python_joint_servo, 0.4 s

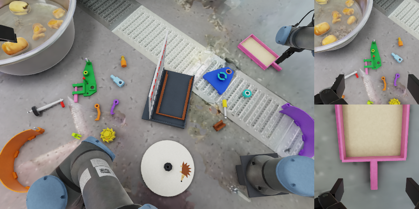R joints -107 -134 -94 -42 90 -52, 592 -699 79, 1 -1 -100, 57 -82 1, 88. L joints -46 -53 -110 -84 70 41, 376 436 588, 51 0 -86, -2 -100 -1, 88. Camera 43 84 973, 34 -6 -94, -8 -100 3
right.servo_j([-1.862, -2.332, -1.641, -0.734, 1.568, -0.908])
right.gripper.move(0.088)
left.servo_j([-0.795, -0.924, -1.922, -1.466, 1.217, 0.710])
left.gripper.move(0.088)

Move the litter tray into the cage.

right.servo_j([-1.878, -2.368, -1.626, -0.718, 1.576, -0.935])
